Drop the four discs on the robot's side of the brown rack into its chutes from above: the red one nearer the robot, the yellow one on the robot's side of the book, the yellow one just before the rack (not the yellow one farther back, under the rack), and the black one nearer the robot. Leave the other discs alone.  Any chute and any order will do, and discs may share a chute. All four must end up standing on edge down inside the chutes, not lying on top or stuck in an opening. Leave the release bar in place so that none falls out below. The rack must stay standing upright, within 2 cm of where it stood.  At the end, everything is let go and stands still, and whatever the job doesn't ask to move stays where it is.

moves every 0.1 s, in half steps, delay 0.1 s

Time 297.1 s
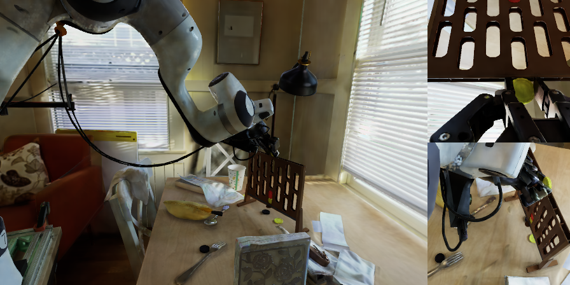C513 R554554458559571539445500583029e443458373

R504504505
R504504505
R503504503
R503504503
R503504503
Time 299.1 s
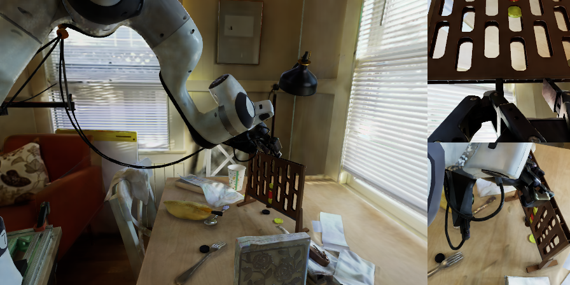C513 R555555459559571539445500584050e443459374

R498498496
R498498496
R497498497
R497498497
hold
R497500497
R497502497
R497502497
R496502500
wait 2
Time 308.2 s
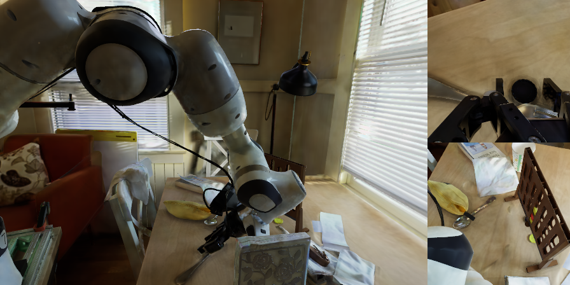C513 R493615410433570524534501594050e466484347

R499510503
R501506502
hold
hold
hold
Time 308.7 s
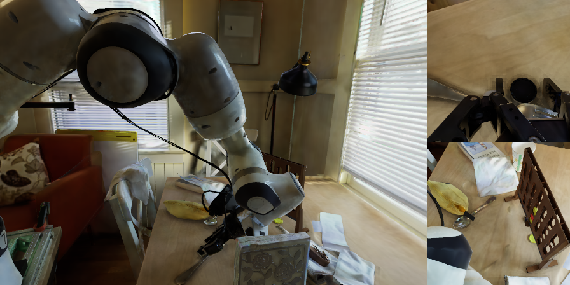C513 R493617411433571524534500594050e467485347

hold
R502498499500500500460
R502498499500500500460
R502498499500500500460
R502498499500500500461
R502498499500500500471
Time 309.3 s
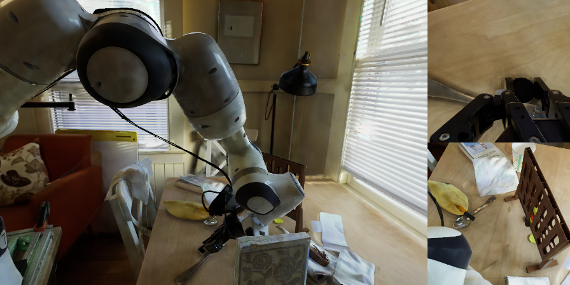C513 R493617411433571524534500594029e466485347

R502498499500500500471
R496482502500498496471
R493466503501496491490
R497446510502490478490
R498430516503484466490
R504416520502478458490
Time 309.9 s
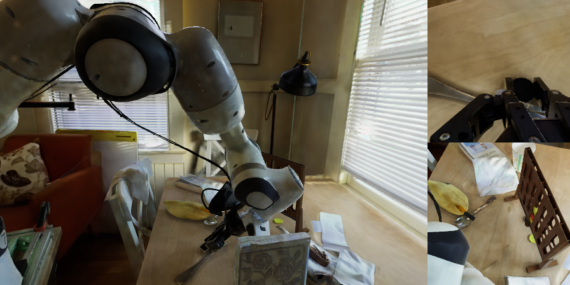C513 R495614412437574525533496594029e465481347

R508410520500476452490
R520406522499474451490
R528406525501474450490
R538406530501476450490
R546406533501476450490
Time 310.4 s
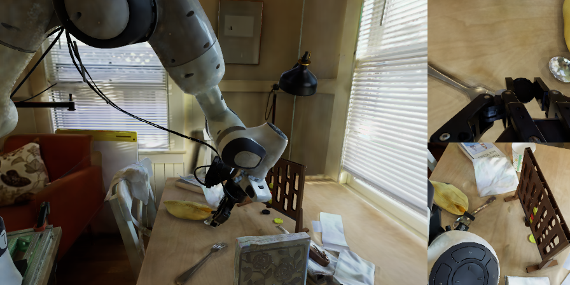C513 R503599421459589521517485597029e456465350

R552408537501476450490
R556408542501476450490
R562410546502476452490
R565410549502476452490
R571412551502476452490e459466526
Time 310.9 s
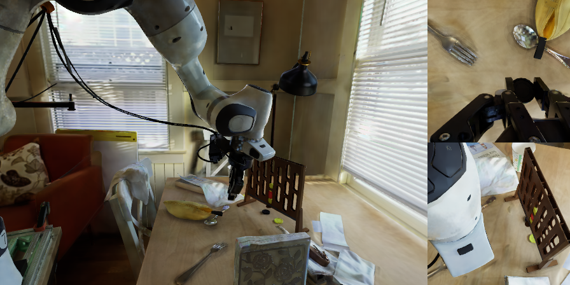C513 R516581431486597520498480598029e447455354

R574412554502476452490
R580416554502476452490
R582420553502478452490
R584426552502478452490
R584432552502478452490
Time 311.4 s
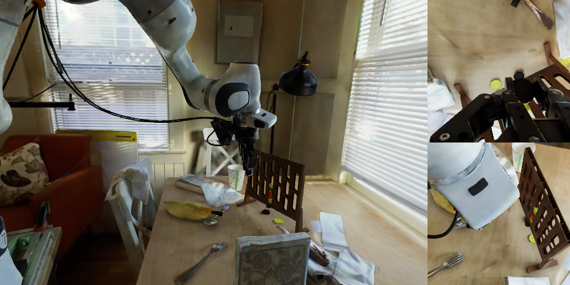C513 R531565443514596524478480595029e442451358

R581440551502478452490
R579446550502478452490
R568460545501480456490
R557474539502484462490
R547486535502486469490
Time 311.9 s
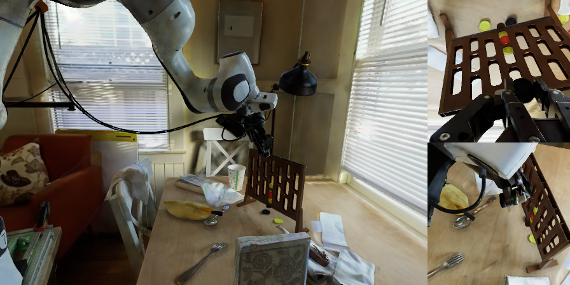C513 R545552452539587529459488590029e441451362

R532498526502492480490
R527504524503494481490
R526506522505494481490
R524508522504494479490
R522510521503494481490
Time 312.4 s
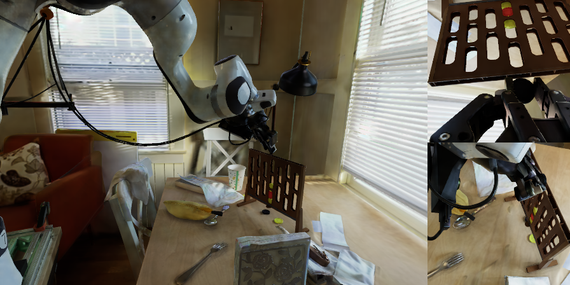C513 R551550455550580533451495587029e441453366

R518510518503494486490
R516514517505494485490
R517518515504494483490
R512522514505494485490
R508522514503496492490
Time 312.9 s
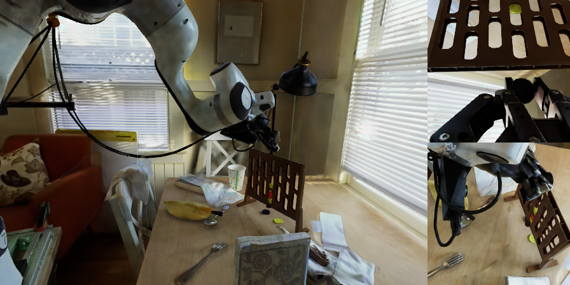C513 R554550457558573537446500584029e441455370

R503518514
R504514509
R503510507
R503512507
R502512506
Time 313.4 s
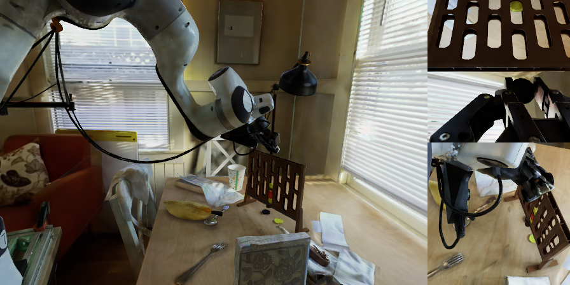C513 R554551458559571538445501584029e442456372

R502510506
R502506504
hold
hold
hold
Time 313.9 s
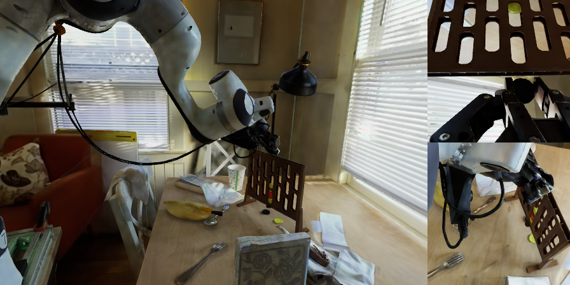C513 R555553459559571539445500584029e443457373

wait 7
R497500499
R497502499
R497504499
R497504499
R497506499
R497506499
R497508499
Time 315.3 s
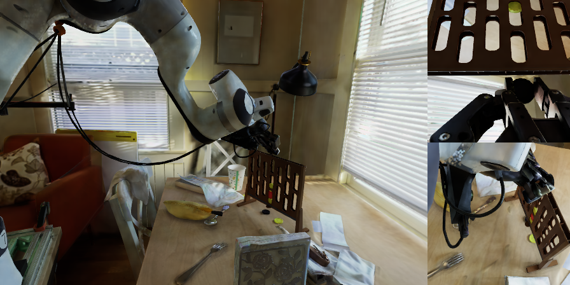C513 R555553459559571538445500584029e442457373

R497508499
R497510499
R497510499
R497512499
R498514501
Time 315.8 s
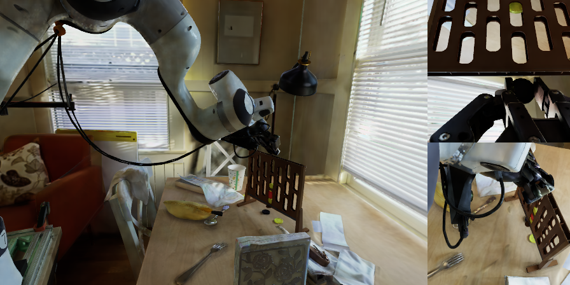C513 R555553459559571538445500584029e442457374

R498514501
R498516501
R498512501
R498510501
R498508501
